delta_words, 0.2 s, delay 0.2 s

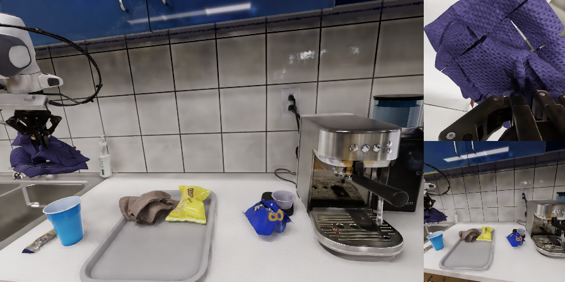R -539 130 624, -18 95 25, -95 -10 -30, 9. Camera 414, -2 25 97, 100 7 0

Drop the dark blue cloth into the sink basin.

R left 122 down 81 away 68 tipaway 5 ccw 5 close 9
